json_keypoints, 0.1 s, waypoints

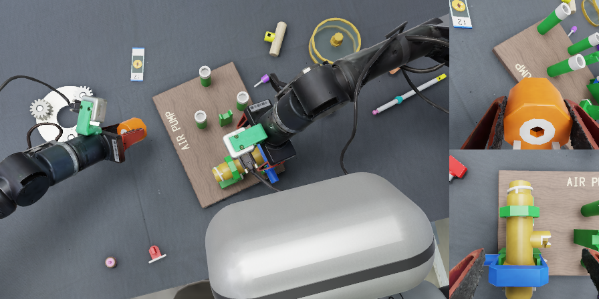R 310 -19 150, -7 42 -91, 98 18 1, 74. L 404 197 116, 31 -69 -65, -50 -70 50, 43. Camera 166 75 1037, 17 -5 -98, -26 -96 0
{"right": {"points": [318.5, -69.2, 258.3, 264.2, -27.4, 149.2, 356.8, -10.6, 150.1]}, "left": {"points": [367.0, 279.6, 194.4, 388.7, 174.8, 131.7, 420.1, 219.1, 100.0]}}

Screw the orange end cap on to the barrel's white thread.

{"right": {"points": [317.7, -68.3, 257.6, 263.0, -26.5, 148.4, 356.2, -9.5, 149.4]}, "left": {"points": [368.4, 275.1, 181.3, 405.5, 183.1, 113.0, 416.4, 196.8, 103.4]}}
